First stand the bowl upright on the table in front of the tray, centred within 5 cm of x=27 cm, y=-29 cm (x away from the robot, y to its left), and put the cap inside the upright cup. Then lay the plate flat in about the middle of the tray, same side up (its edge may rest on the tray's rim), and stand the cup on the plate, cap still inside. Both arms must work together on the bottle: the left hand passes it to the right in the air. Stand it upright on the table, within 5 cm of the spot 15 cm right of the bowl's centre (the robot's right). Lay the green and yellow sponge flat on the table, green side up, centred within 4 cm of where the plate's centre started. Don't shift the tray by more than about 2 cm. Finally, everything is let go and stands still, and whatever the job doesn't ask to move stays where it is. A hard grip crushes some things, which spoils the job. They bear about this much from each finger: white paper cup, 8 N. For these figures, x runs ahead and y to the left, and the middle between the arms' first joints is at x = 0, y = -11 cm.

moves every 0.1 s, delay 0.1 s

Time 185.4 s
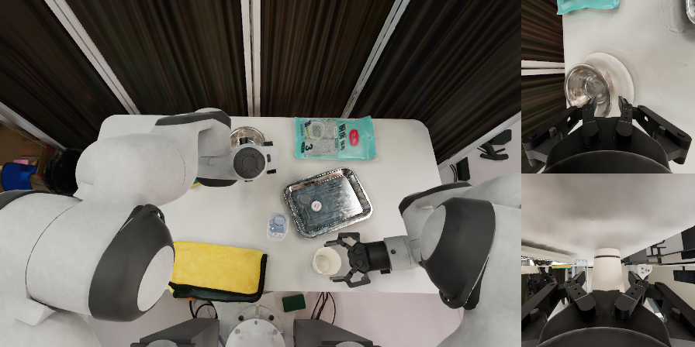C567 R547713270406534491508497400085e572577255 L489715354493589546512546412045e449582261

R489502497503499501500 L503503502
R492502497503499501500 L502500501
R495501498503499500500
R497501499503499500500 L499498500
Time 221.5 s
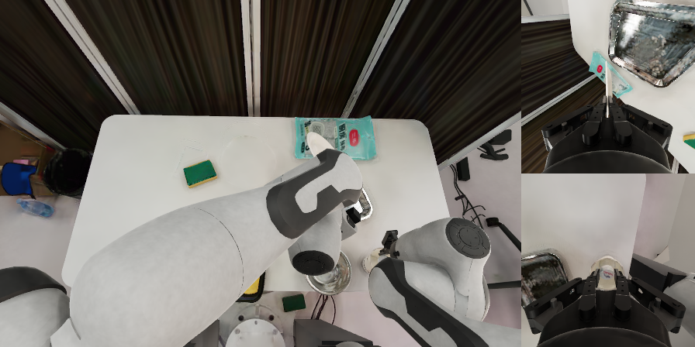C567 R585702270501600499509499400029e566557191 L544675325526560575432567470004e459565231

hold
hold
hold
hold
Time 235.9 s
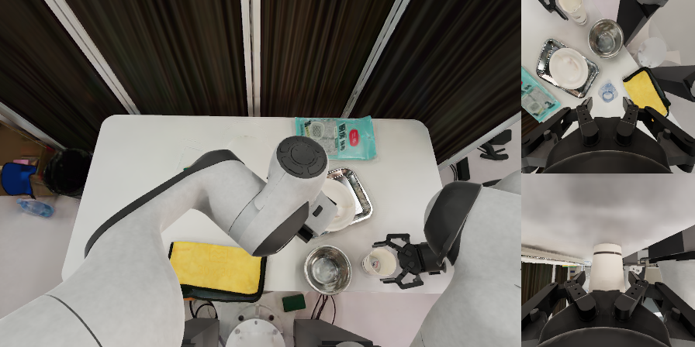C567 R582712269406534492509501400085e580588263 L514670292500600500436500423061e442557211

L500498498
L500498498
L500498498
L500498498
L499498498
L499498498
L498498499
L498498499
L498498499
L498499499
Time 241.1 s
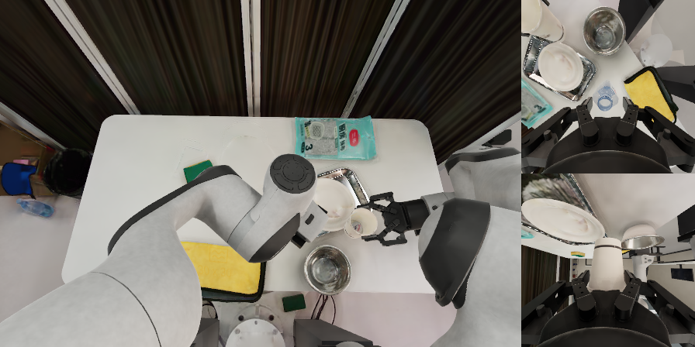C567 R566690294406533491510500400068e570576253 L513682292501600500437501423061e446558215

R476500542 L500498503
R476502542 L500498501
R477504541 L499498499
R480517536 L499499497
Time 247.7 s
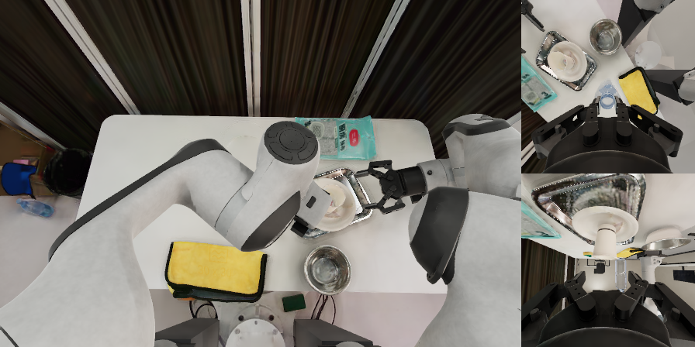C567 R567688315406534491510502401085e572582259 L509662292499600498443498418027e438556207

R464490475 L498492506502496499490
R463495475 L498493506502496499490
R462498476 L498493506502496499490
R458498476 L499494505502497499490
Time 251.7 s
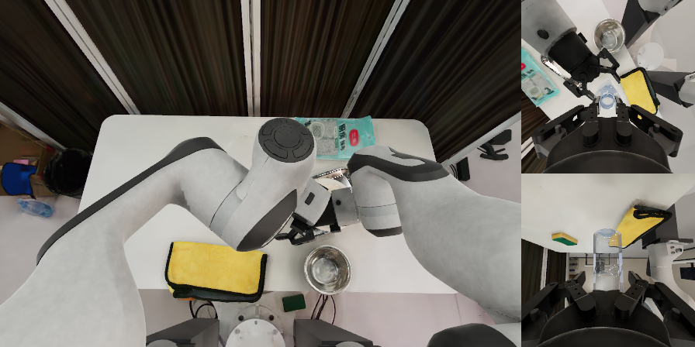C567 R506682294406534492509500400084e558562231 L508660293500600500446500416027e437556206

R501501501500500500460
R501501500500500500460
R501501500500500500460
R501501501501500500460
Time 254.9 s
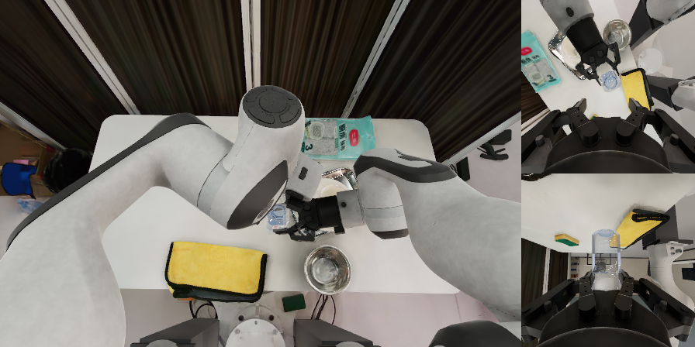C567 R511682293406534494507500400048e559562231 L503653299501600498460499408085e436556206

R547498480 L467522522502487501500
R549497479 L467524525503487501500
R549496478 L467525527503487501500
R546495479 L468524526503488502500
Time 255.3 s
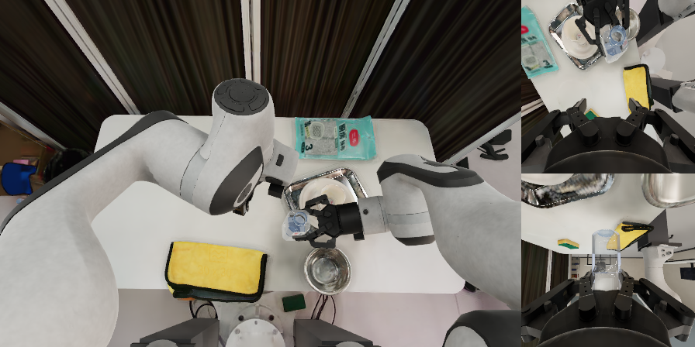C567 R523683289406534494507500400048e563562230 L494658305501600497470497405085e437556209

R546494478 L467524526503488502500
R547494478 L466524527503487502500
R545495478 L468522526504488502500
R546495478 L466523527504487502500
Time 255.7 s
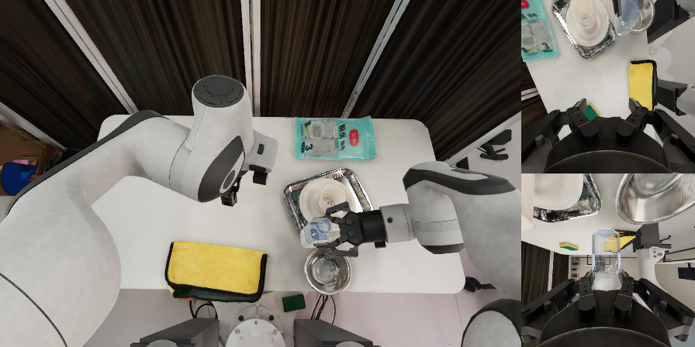C567 R536683284406533494507500400048e567561229 L486665312501600497480497402085e438557213

R547495479 L466523528503487502500
R546496480500497499490 L467521526503488502500
R548496481500497499490 L467521528503488502500
R550497481499497498490 L467521529503487501500
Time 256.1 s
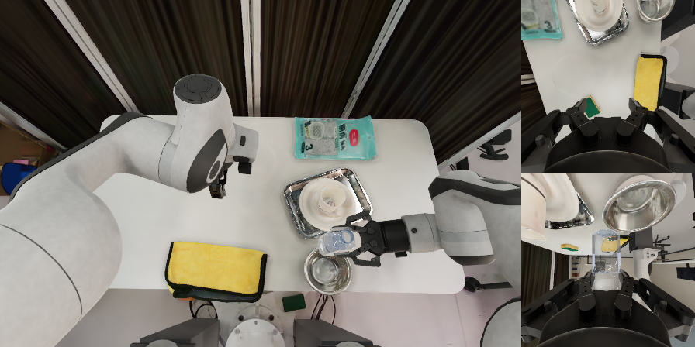C567 R548682279406533495506501400048e570561228 L477671319501600497490497401085e440558218

R549499482499496498490 L470520529503488501500
R551501481498496498490 L469521530503487501500
R552503480498496499490 L470522530502487501500
R550505480498496499490 L472521529502487500500
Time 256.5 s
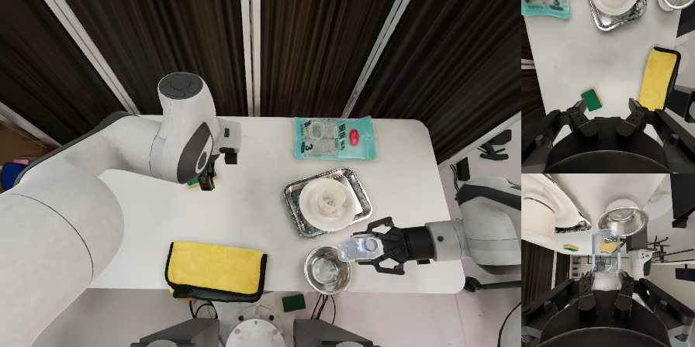C567 R560681274406533495506502400048e574562228 L468677326500600498500498400085e441559224

R552507479498496499490 L471523530502487500500
R553509479497496498490 L469525531503486500500
R549509480497496498490 L472523528503487501500
R541517482497496499490 L474529526502486501500
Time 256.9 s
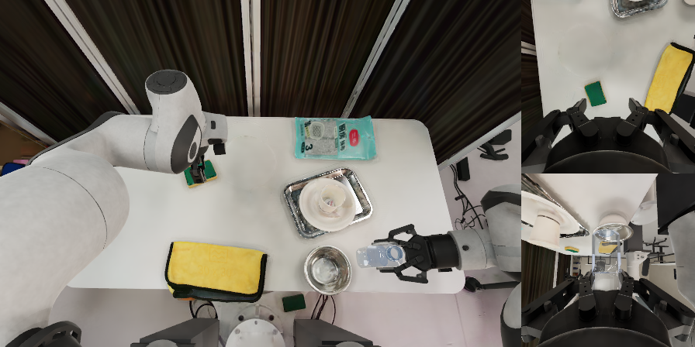C567 R573681270406533496505503400048e577564232 L459683333500600498511498401085e443562232

R534525484497495499490 L476533525502485501500
R527527485497495499490 L480532522502486500500
R519531487496495499490e514522533 L484537519502486500500
R513530490496495500490 L488537515502487501500
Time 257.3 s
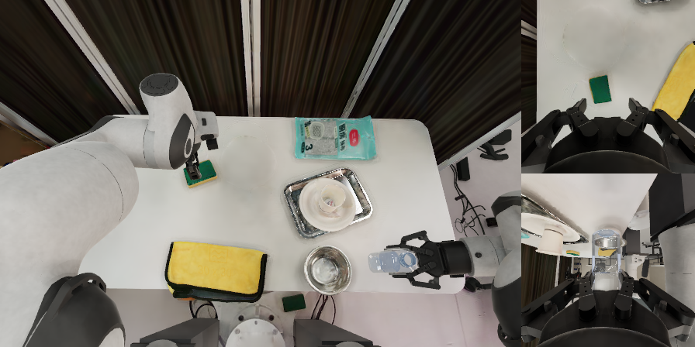C567 R581687267406534497505503400048e580568239 L453692338500600497523497403085e445566240

R510528493497495500490 L491535512503488501500
R509522495498496499490 L494526510503490501500
R509522497499497499490 L496521508503492500500
R508521498 L497516508503493500500
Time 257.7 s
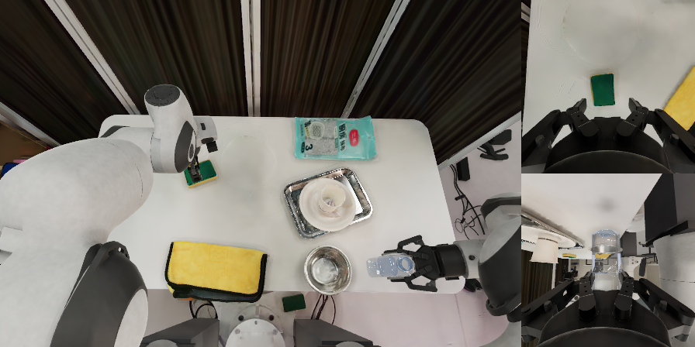C567 R582693265406533493508501400048e582573245 L451702340499600497532498405085e447570246

R508521500 L498514507503493499500
R508520500 L498512507503493499500
R508518500 L499511506502494500500
R508517500 L499507506502495500500
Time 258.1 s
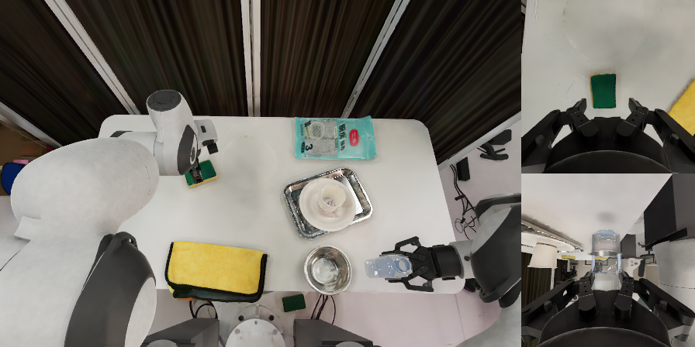C567 R582697265406533492508501400048e583575249 L450706340500600498536498407085e448571249

R507517500 L500504506503496500500
R507517500 L500502506503497499500
R507516499 L500501506503497499500
R507513499 L500500505503497499500
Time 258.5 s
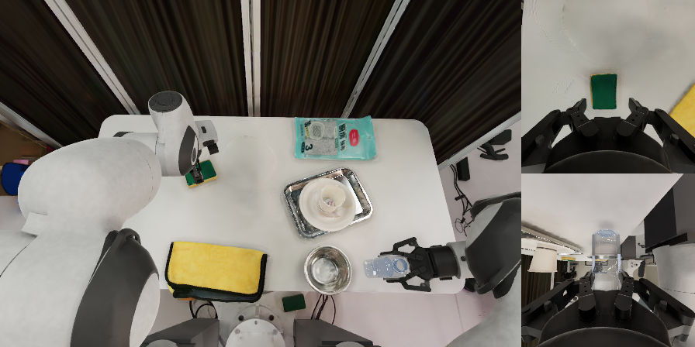C567 R582701265406533492508501400048e584578251 L450707340499600497537498407085e448572250

R507510499 L499500505503497499500
R507508500 L499501504502498500500
R507506500
R506505500
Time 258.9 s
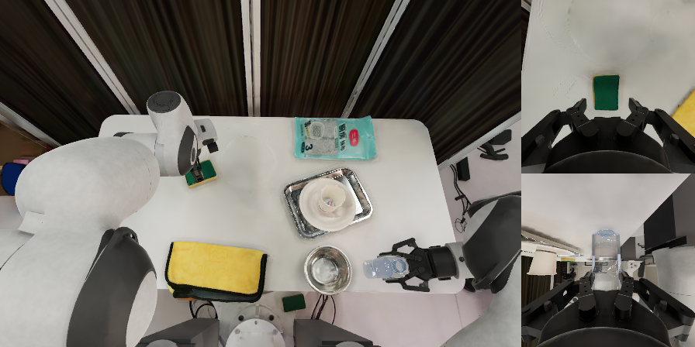C567 R583702265406533492509501400048e585579253 L450707342500600499539499408085e447572250

R504503499
R502502498
R501501498
R500501498
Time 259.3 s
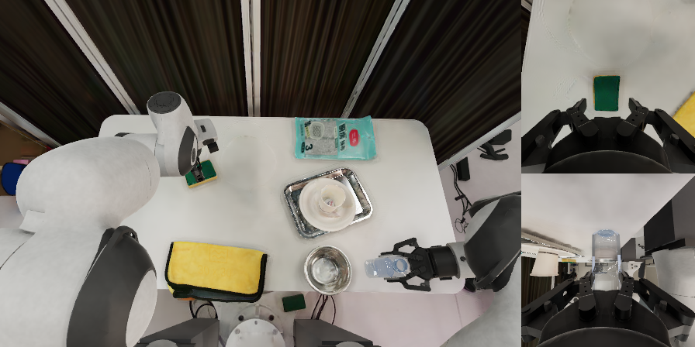C567 R584703265406533493508501400048e586579253 L451708342500600500539500408085e447572250

R500501498
R500501498
R500501498
R500501498
R500501498
R500501498
R500501498
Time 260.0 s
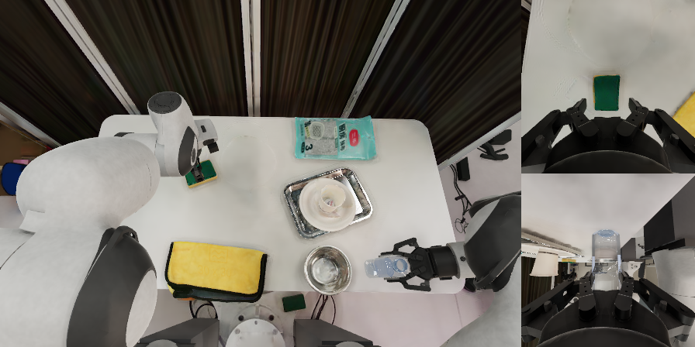C567 R584703265406533492508501400048e586579253 L450708342500600500539500408085e447572250

R501501498
R501501498
R501501498
R501501498
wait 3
R500501499499500499537
R500501499499500499537
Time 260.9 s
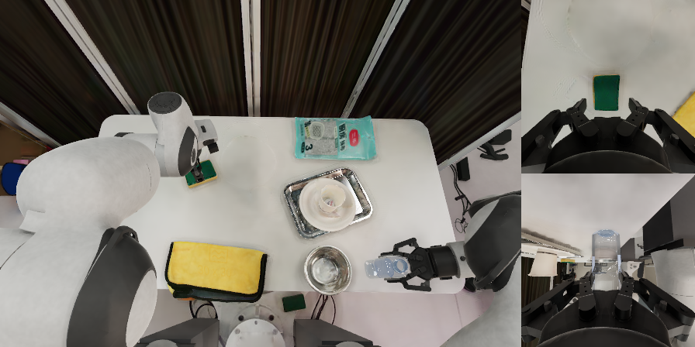C567 R584703265406534491509501400048e586580253 L450708342500600500539500408085e447572250

R500501499499500499537
R499500500499501500530
R498497502500501501518
R498495503500501501506
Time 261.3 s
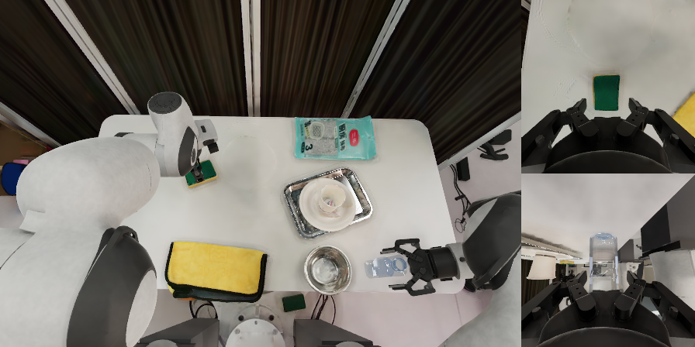C567 R584705264407535491510499400082e586580253 L450708342500600500539500408085e447572250

R498495504
R498495504
R498495504
R498495504
R499496503
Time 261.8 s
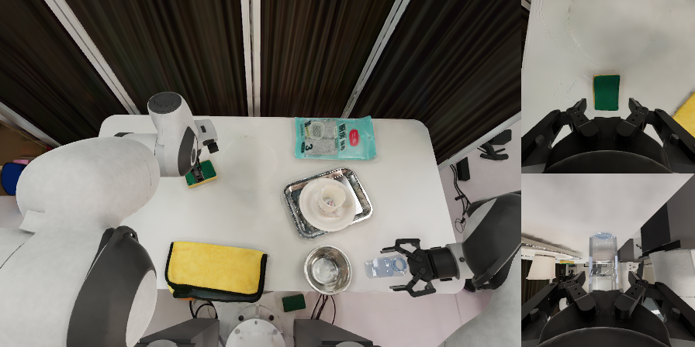C567 R584704264406534490510499400085e586580253 L450708342500600500539500408085e447572250

R499497503
R500497503
R508498503 L500505501
R516498504 L500511502
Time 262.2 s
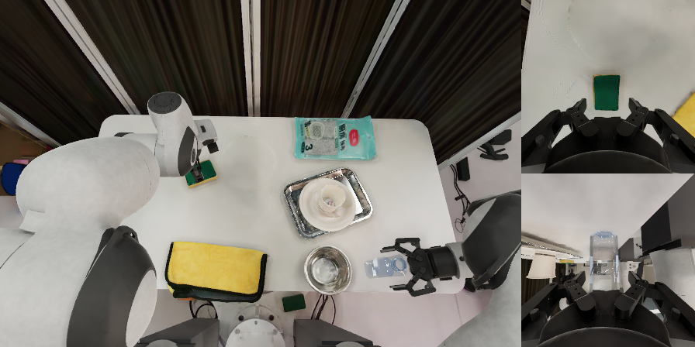C567 R584704265406534490510499401085e586580253 L450708342500600500539500408085e447572251

R523499504 L500518503
R528500503 L500523504
R533502501 L500527505
R536503498 L501528506
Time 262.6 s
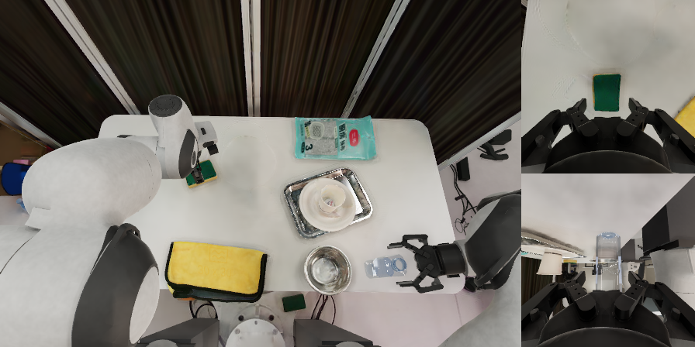C567 R589702267407535493508501400085e587580253 L450710342499600500539500408085e448573252

R537498496 L502526506
R535493494498498501500 L504522507
R531491494498497501500 L504518508500501498500
R526491494498497501500 L504514509
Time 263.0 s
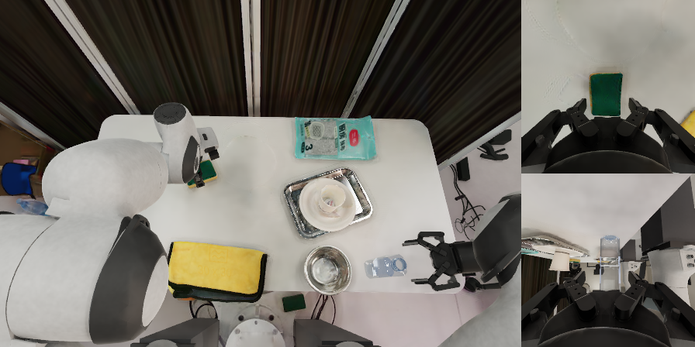C567 R598699268406535494507501400085e590582253 L449716341498600500539501408085e449576255

R518495494498497501500 L504510509
R514497493498497501500 L504510509
R511498492498497501500 L504510509
R511498492498498501500 L504511508
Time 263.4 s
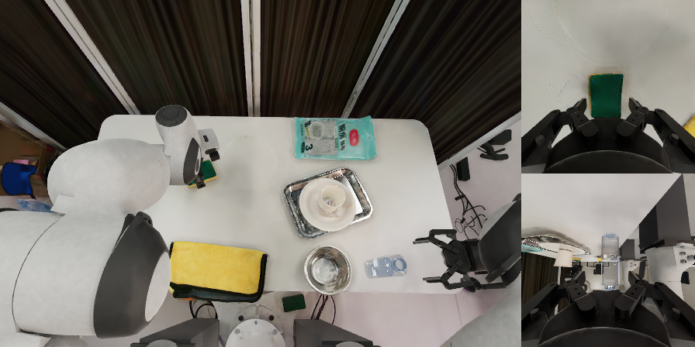C567 R603695269407535494507501400085e591582252 L449718341497600500538501408085e449577256

R511497492 L503512508
R511497492 L503512508
R511496491 L503512508
R511496492 L504512509499500497500
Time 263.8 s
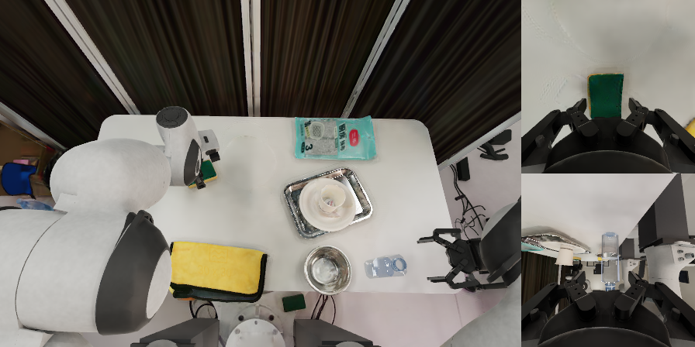C567 R605693269406535494507501400085e591581252 L449719341497600500538501408085e449577256

R509498492 L504511509499500497500
R507500492 L504509509500501497500
R505501492 L504508509500501497500
R504502491 L504507508
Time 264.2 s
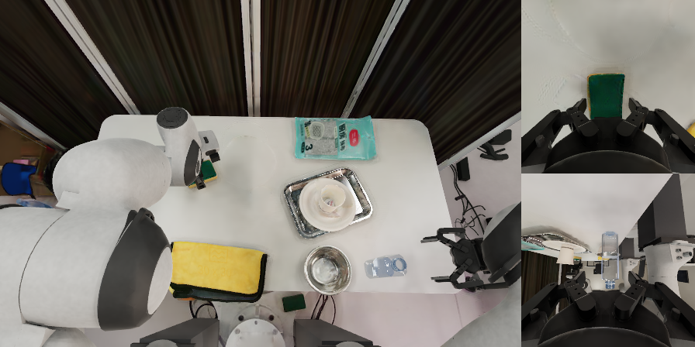C567 R607692269406535494507501400085e592581251 L449720341498600500538501408085e449578257

R504502493 L504507507
R502502496 L502505505
R501503499 L501503503
R500503500
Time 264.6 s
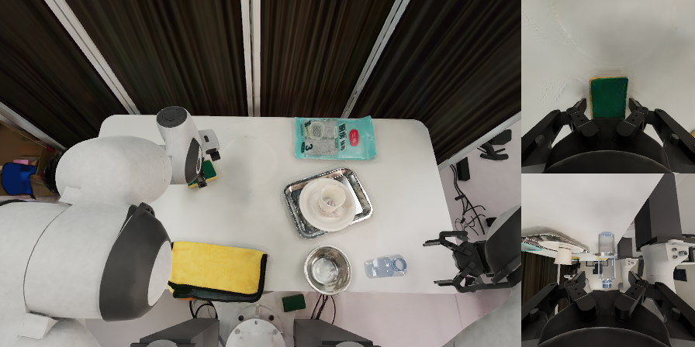C567 R608692267406534493508500400085e593582251 L450722343500600500538500407085e448580259

R499503501
R500502500 L501498499
R500502500 L501498498
L501498498
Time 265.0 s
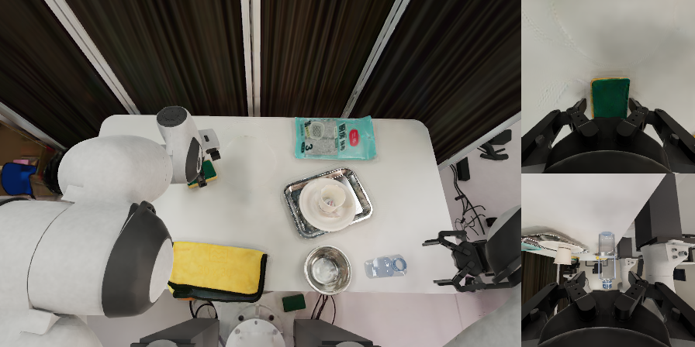C567 R607692267406534492508500400085e593582251 L450722344500600500538500407085e448580260

L500498498
L500498498
L500498498
L500498498
L500498498
L500498498
L500498498
L500498498
L500498498
L500498498
L500499497
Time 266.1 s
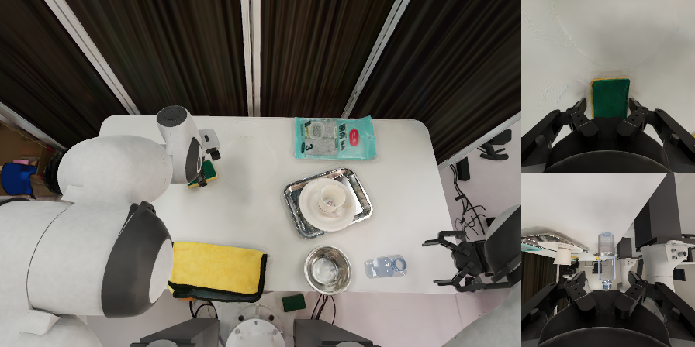C567 R607692267406534492509500400085e593582251 L450722344500600500538500407085e448580260

L500499497
L500500497
hold
hold
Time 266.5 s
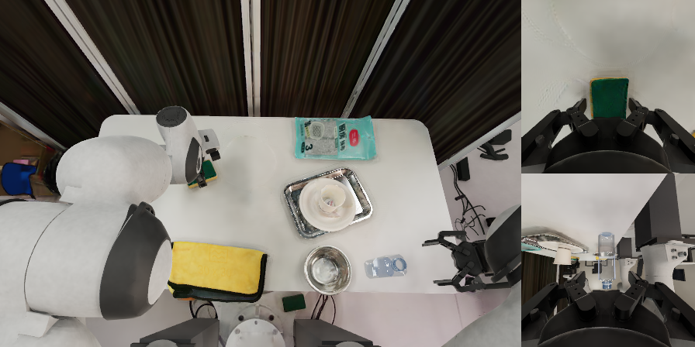C567 R607692267406534492509500400085e593582251 L450722343500600500538500407085e448580259

hold
hold
hold
L500500501500500500460
L500500501500500500460
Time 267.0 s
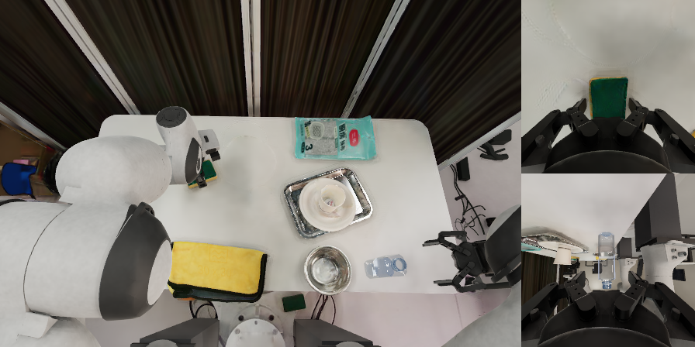C567 R608692267406534492509500400085e593582251 L450722343500600500538500407083e448580259

L500500501500500500460
L500500501500500500460
L500500500500500500460
L500501500500500500460
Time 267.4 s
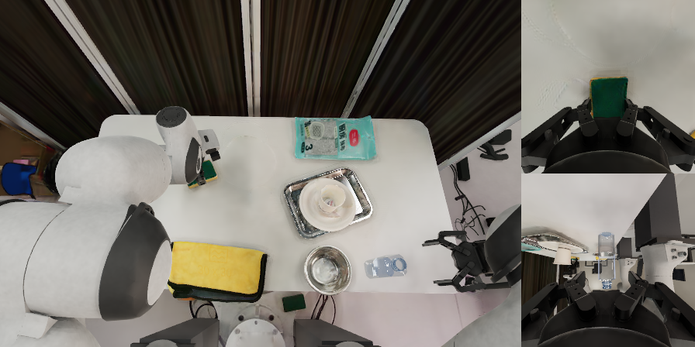C567 R608692267406534492509500400085e593582251 L450722343500600500538500407059e448579259

L500501500500500500460
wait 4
L501487501
L503474502
L515470508
L526469515
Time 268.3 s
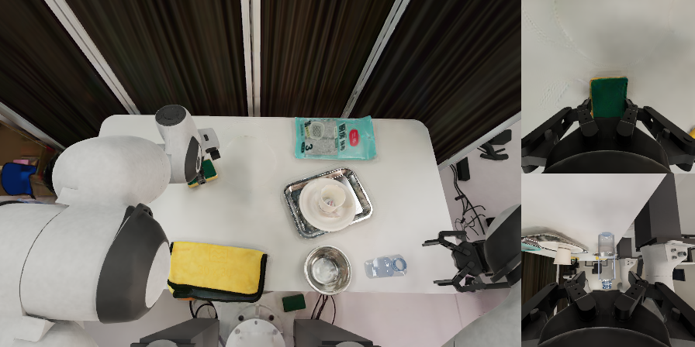C567 R608692267406534492509500400085e593582251 L451720343501600500538500407059e448579258

L533475519
L539485523
L540495526
L540501528499499503490
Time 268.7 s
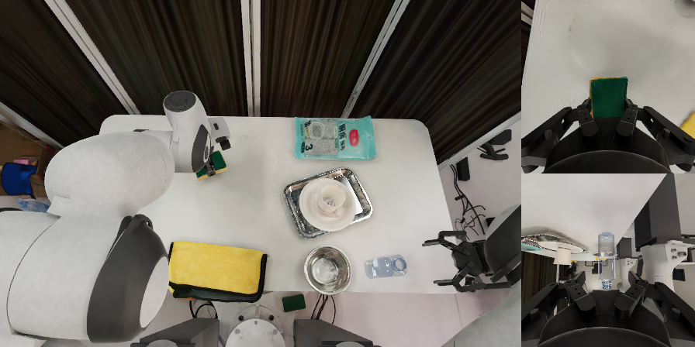C567 R608692267406534492509500400085e593582251 L461711347503600501537499407059e449577255

L530506526499499503490
L529509528499499503490
L530510530499499504490e521526520
L534509532499499504490e523528520
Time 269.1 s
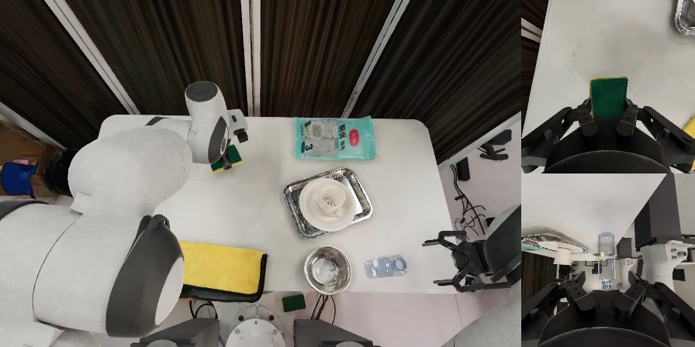C567 R608692267406534492509500400085e593582251 L472710352503600500537499407059e453579257

L529508529500499504490
L528512528500498503490
L523516526500498503490
L520517525500498503490
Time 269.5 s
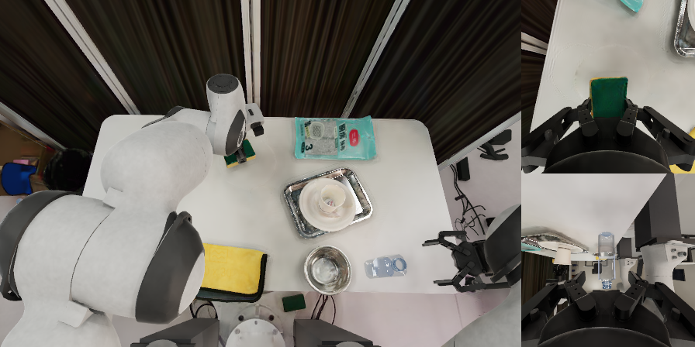C567 R608692267406534492509500400085e593582251 L483711357503600500537499407059e457584261

L518517523500498503490
L513514520500498503490
L508515516500498503490
L504515512500498503490
